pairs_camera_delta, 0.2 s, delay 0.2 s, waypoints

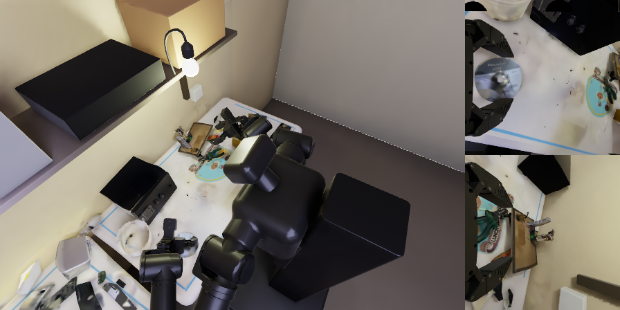R -123 -110 1307, -78 20 59, 26 -75 60, 108. L -227 382 1063, 4 15 99, 100 6 -5, 92. Camera 1123, 0 -60 -80

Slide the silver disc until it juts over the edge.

L: position x=+0 y=-1 z=+4 rotation rx=+0.1 ry=+0.0 rz=+0.0
